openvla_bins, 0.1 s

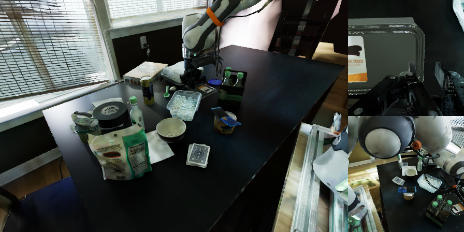R 91 -154 926, 4 82 57, -78 38 -49, 34. Camera 480, -4 -81 -59

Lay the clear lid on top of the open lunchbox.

128 131 130 128 127 128 98
